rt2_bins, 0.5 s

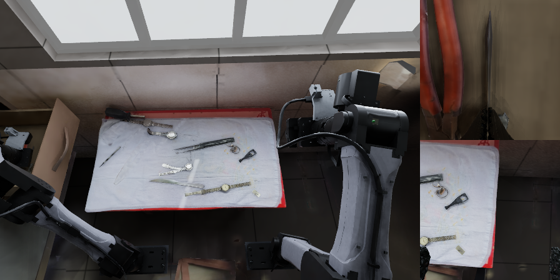R 280 -272 297, 44 2 -90, 1 -100 -1, 94. L 333 658 41, 17 23 -96, 4 -97 -22, 4. Camera 7 -25 821, 45 0 -89, -3 -100 -2

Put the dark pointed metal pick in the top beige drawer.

0 128 128 128 128 128 128 0 128 128 127 127 127 128 255
